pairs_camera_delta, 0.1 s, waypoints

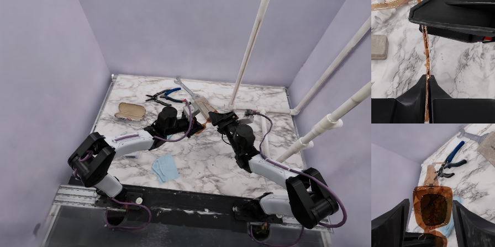R 131 -34 866, -29 -79 55, 53 35 77, 55. L 70 12 871, 89 -20 41, 43 67 -60, 4. Camera 923, 2 -54 -84

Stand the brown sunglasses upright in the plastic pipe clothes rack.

R: position x=+10 y=+22 z=-2 rotation rx=-0.4 ry=-0.1 rz=-0.3 grip=+9 | L: rotation rx=+1.0 ry=-0.1 rz=+0.1 grip=-4
